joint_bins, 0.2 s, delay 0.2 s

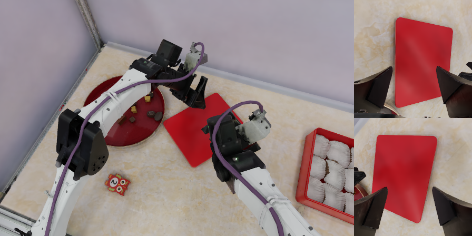R joints 37 117 86 -17 31 61, 461 -43 92, 75 -8 -66, -43 -81 -39, 89. L joints -13 147 136 -41 33 2, 568 81 88, 38 -66 -65, -55 -73 41, 87. Camera 152 1 750, 43 15 -89, 33 -94 0

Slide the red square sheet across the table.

129 131 126 134 130 130 255 128 130 125 130 129 130 253
